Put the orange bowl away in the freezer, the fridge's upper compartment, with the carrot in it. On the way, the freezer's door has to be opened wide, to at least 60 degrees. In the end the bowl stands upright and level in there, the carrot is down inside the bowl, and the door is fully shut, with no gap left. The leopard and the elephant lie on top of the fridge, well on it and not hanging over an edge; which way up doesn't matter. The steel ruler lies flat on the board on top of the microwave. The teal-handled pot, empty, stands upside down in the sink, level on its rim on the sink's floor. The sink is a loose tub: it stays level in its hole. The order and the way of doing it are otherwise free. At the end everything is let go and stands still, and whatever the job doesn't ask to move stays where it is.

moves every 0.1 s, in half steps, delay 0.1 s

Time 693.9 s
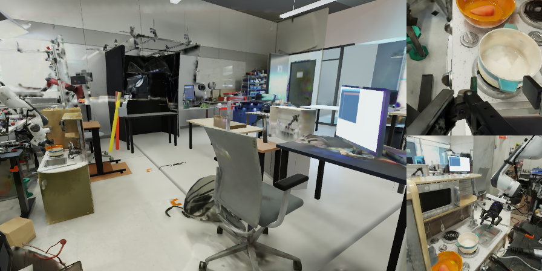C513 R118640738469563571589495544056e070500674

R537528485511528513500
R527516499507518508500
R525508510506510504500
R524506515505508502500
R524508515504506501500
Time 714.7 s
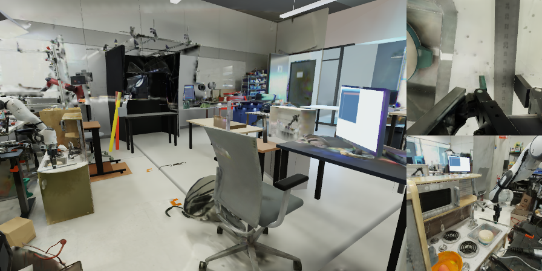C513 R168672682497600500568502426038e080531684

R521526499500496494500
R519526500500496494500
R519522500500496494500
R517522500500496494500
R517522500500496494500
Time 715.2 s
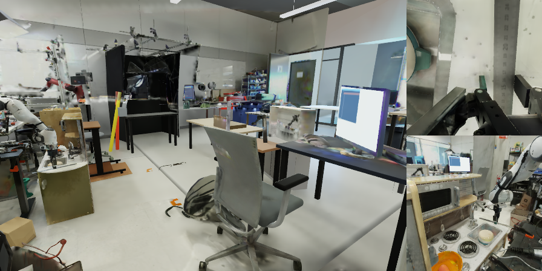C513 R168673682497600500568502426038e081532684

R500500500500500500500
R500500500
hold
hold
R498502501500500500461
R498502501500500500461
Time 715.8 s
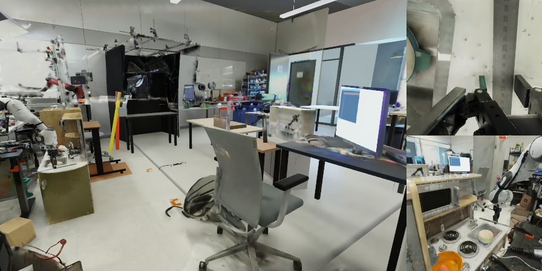C513 R169673682497600500568502427037e081532684

R498502501500500500464
R496504501500500500474
R496504501500500500476
R496504501500500500476
R496504501500500500476
R496504501
R496504501
R496504501
R496504501
R487474498501498502490
R475442494503498503490
R462400490502492499490
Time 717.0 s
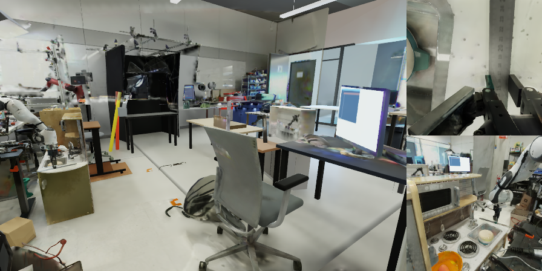C513 R169673682497600500568502426024e080530684

R455358487502486495490
R427334486502466495490
R395324487502446495490
R375322490501432496490
R366320495499424496490
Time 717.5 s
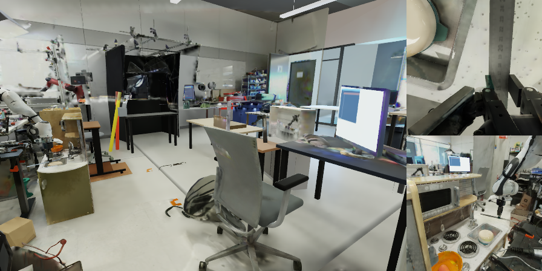C513 R161654680498600501579502439024e075510682

R382316515497428499490
R402314535497436499490
R428316560497448499490e377360530
R444320574496456499490e380382539
R456322584496464499490
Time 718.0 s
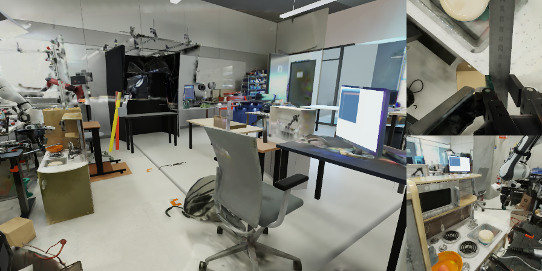C513 R146625686498600501597502474024e058483681

R463326592500468500490
R470324594503470501490
R476324592503470501490
R478326591502470499490
R483328593502470499490
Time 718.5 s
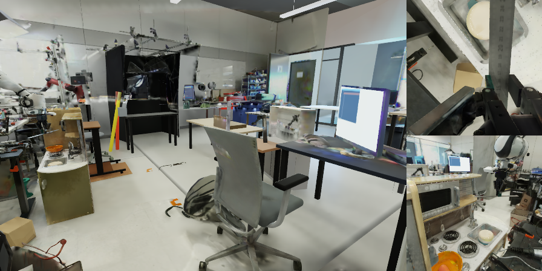C513 R141596705498600500600502494024e042470687

R491342603501468502490
R498354611501468502490
R513376623499466503490
R525392629499466503490
R534410636499464503490
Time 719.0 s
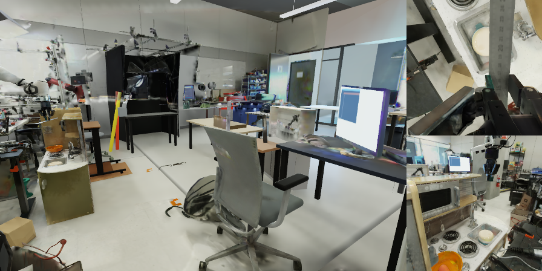C513 R139570727498600500599502514024e033465691

R543426642498464501490
R550444646498464501490
R556456648498464501490
R560468648498466501490
R563476650498466501490
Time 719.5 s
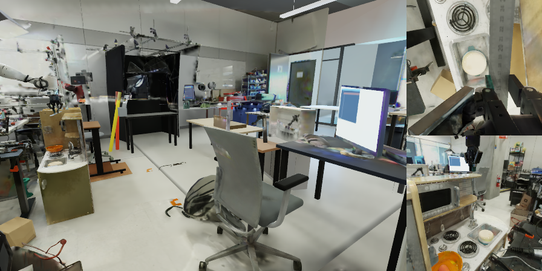C513 R141558755498600500593502536024e039470698

R566480653498466501490
R566480655500466500490
R563482645500470500490
R561484633499472498490
R556508597499480496490
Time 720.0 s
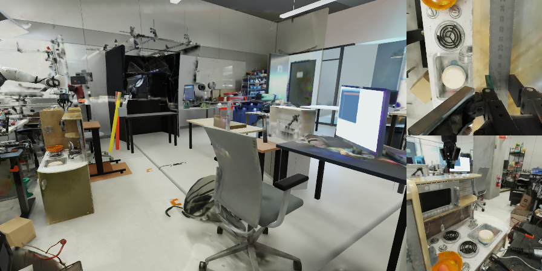C513 R147556784498600500583502555024e052483710

R554532566500486494490
R541544532500492494490
R529542509497496492490
R524530502499498492490
R520522501498500494490
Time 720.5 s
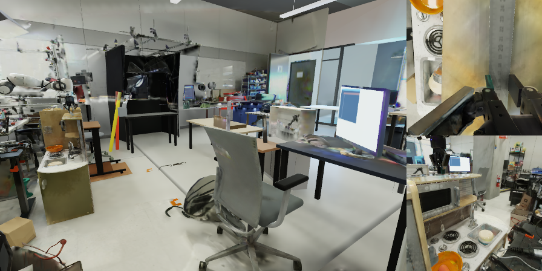C513 R150564794497600500579502561024e059496719

R514514497e496500508
R514510497e494498506
R513504500
R510500503
R510498503
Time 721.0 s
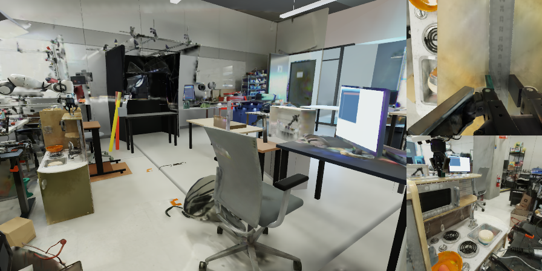C513 R151567794498600498579503561024e059497719

R509498501
R509498501
R509496501
R506498500
R504496499
R501496497
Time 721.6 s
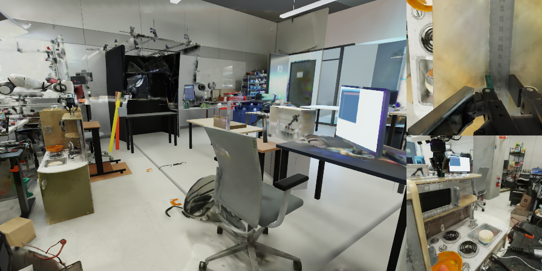C513 R152567794499600499579501561024e059497720

R501498497
R501498496
R501498496
R499498496
R499498498
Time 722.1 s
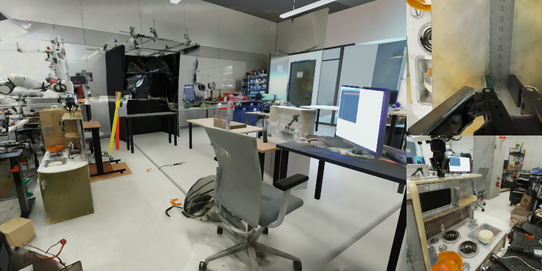C513 R152567794500600499579501561024e059497720

hold
hold
hold
R500496500500500500521
R500496500500500500521
R500496500500500500521
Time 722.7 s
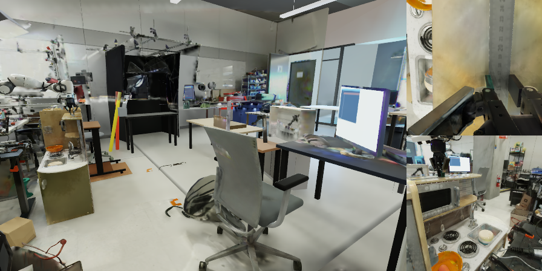C513 R152567794500600499579501561028e059496720

R500496500500500500514
R500496500500500500505
hold
hold
hold
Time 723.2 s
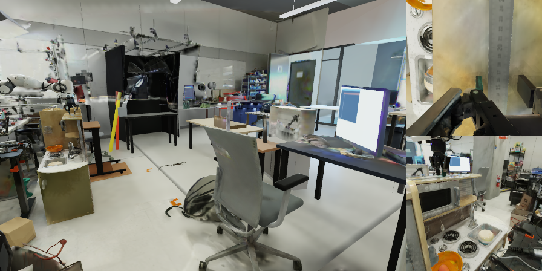C513 R152567794500600499579501561045e058496720

hold
R495472498501498504488
R492444495504496505488
R478434493513496506491
R464434496520496510500
R448456502538494516500
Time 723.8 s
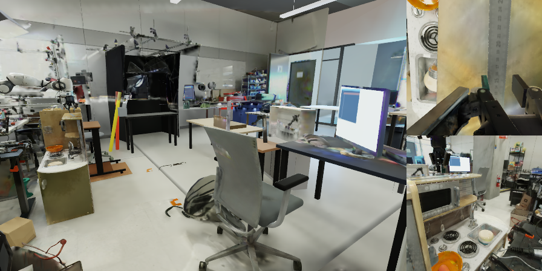C513 R152561794500600501578499563033e057494718

R434476507550492520500
R430486517564490524500
R427488522571488525500
R427486528575488526500
R431482531577490525500
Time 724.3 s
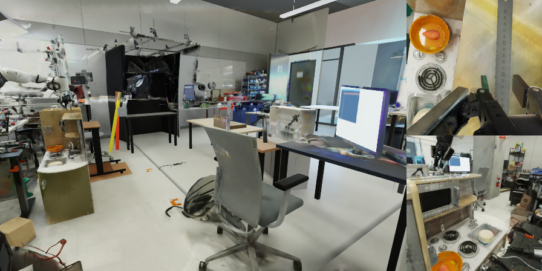C513 R141554798484592536574487566034e054483705

R429490526576492523500
R424498519576494522500
R409524497576500515500
R398548477576506509500
R393578451570514500500
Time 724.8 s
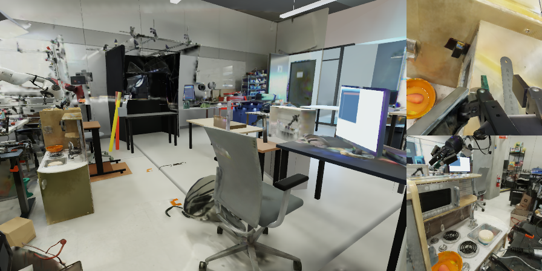C513 R127553803467558574573466559034e053479692

R393598432563522492500e457462445
R395610427552528490500e465472455
R397614433543532491500
R391604450533534497500
R383592466525534504500
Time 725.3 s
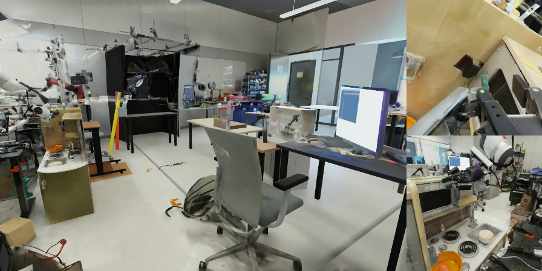C513 R107572793478523595578446531034e050476682

R376572487516532515500
R373560501509530524500
R371544521503528531500
R372536534496526537500e482484526
R373532544493524541500e479484537
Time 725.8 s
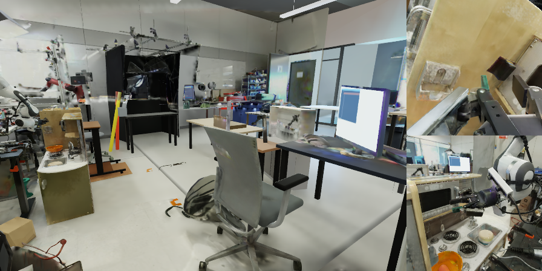C513 R082586791495512599588454510034e049475680

R373530548490520544500
R373526548492520543500
R373520548493520545500
R384518544495522544500
R394516542496522542500
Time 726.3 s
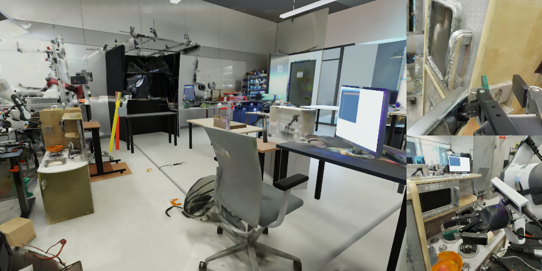C513 R057591799505515599598480498034e048474686

R417514536496516536500
R435510532496510529500
R466504523499506520500
R487502517498504513500
R499500515500504511500
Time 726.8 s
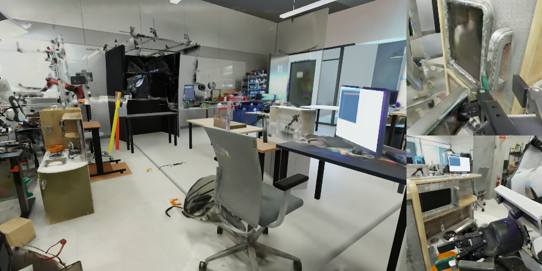C513 R042594803510520598600496491034e048474690

R502500516501504508500
R502498516501502508500
R500498517501502508500
R501498515500502506500
R503498514
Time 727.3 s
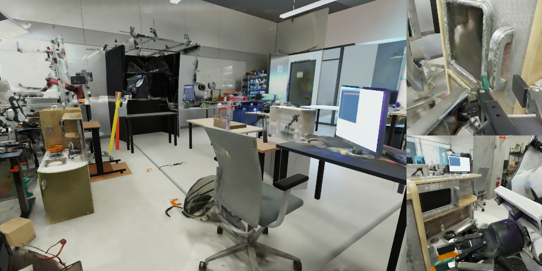C513 R042594803510520597599498490034e049475690

R503498509
R504498505
hold
hold
hold
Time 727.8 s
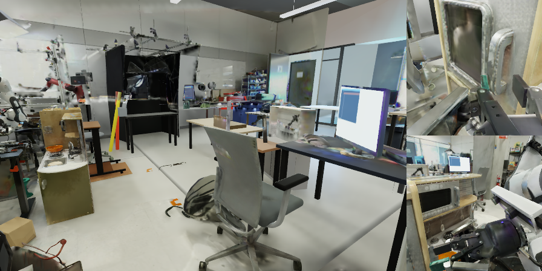C513 R042594805511520597599500489034e050476690

hold
R503510525503502501500
R506520553503504503500
R509528573
R511534583506500500500
R505524566503498497500
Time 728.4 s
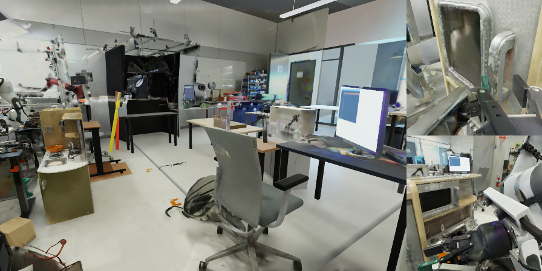C513 R043595811511519598599502488034e053479693

R500510547500496494500
R500506523497498492500
R502504510497500492500
R501504504497500492500
R499504503500498494500
